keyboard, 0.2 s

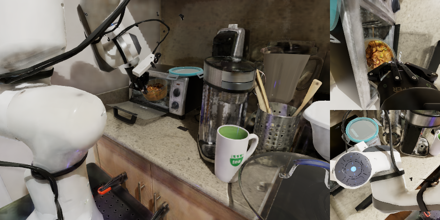R -107 288 918, 30 90 32, -57 44 -70, 6. Camera 410, -1 39 92, 100 1 0

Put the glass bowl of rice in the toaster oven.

> d5 f3 w5 i1 l1 x6
